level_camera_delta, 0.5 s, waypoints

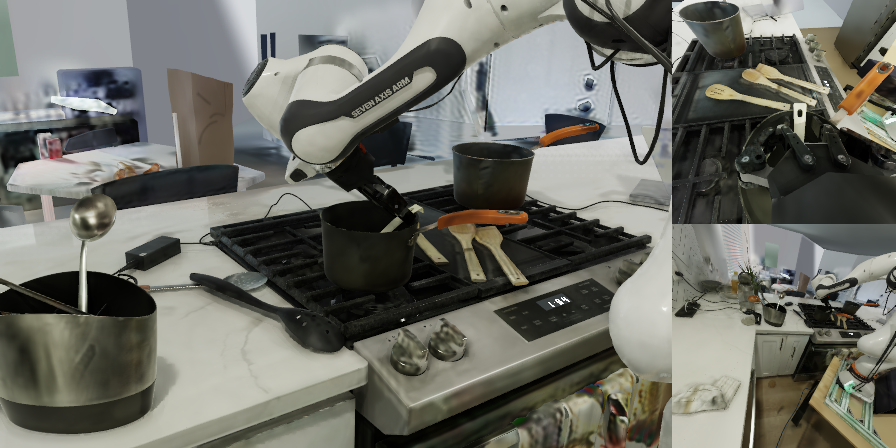R 111 319 1005, 66 69 30, 41 0 -91, 40. Camera 459, 0 32 95, 100 0 0

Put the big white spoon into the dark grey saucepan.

R480472491499500500501
